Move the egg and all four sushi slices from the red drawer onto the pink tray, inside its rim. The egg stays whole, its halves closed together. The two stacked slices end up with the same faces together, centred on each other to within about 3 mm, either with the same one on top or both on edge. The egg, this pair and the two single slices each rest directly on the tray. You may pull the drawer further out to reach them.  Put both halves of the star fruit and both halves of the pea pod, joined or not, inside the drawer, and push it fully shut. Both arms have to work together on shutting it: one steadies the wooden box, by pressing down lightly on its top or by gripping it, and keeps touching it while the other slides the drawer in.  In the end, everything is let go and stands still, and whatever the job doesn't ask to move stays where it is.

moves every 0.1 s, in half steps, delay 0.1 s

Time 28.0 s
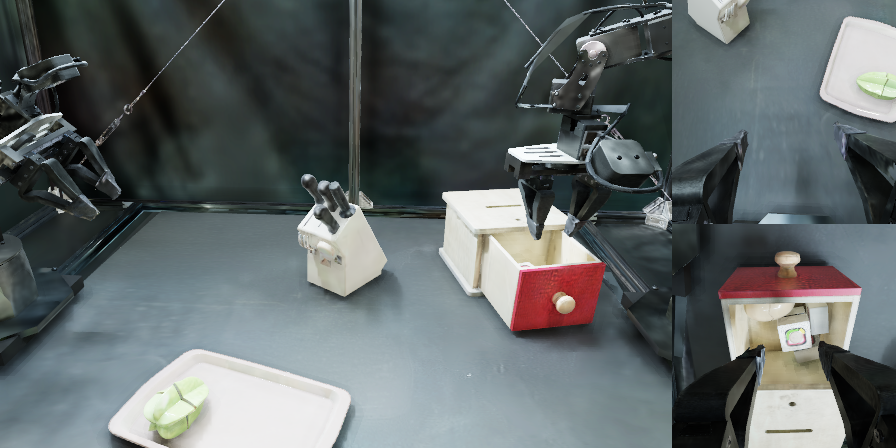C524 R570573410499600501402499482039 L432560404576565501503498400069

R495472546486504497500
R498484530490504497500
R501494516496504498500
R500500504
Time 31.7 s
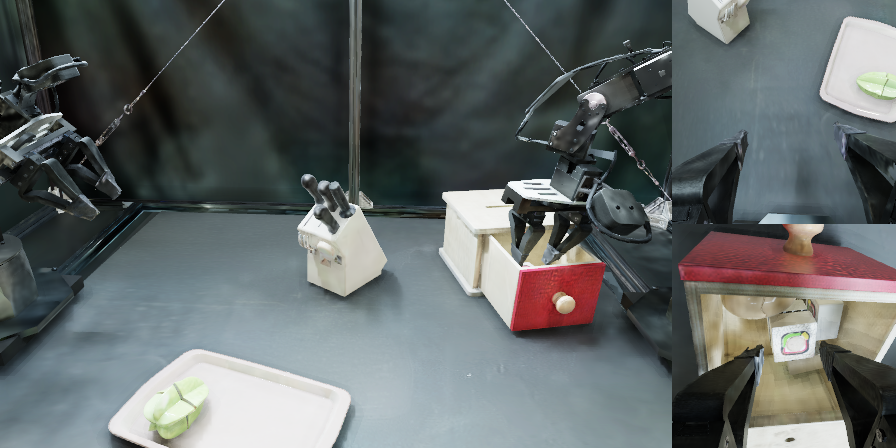C524 R568588416484599505406487468040 L432560404576565501503498400069

hold
R498506498500500498500
R498512496500500496500
R496510496
R496506498
R498506500
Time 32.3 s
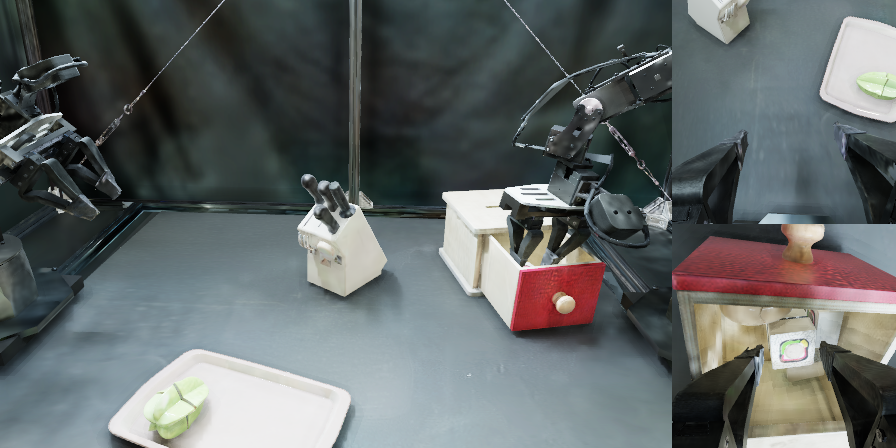C524 R567590416486599505406488467040 L432560404576565501503498400069

R498508502498502498500
R500510502
R500510502
R498504504
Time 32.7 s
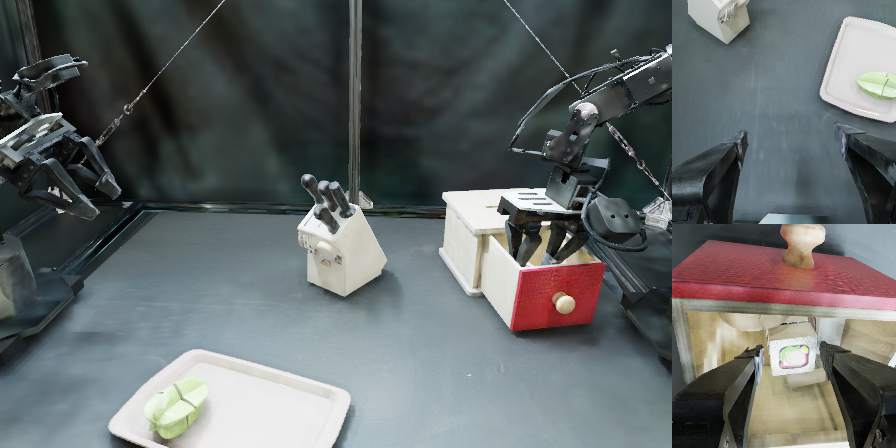C524 R567591415487599504406489468040 L432560404576565501503498400069

hold
hold
hold
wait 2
R500500502500500500484
